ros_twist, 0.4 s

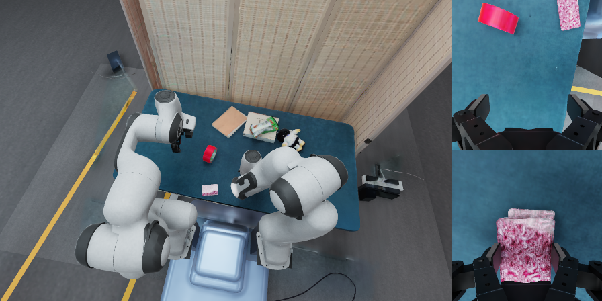R 269 -83 45, 1 0 -100, -98 -21 -1, 53. L 334 253 314, 1 1 -100, -100 0 -1, 85. Camera -169 12 1244, 46 2 -89, 9 -100 2

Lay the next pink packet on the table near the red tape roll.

right_twist: {linear: {x: 0.010, y: 0.042, z: 0.030}, angular: {x: 0.00, y: 0.00, z: 0.01}}
right_gripper: {position: 0.036}
left_twist: {linear: {x: 0.000, y: 0.000, z: 0.000}, angular: {x: 0.00, y: 0.00, z: 0.00}}
left_gripper: {position: 0.085}
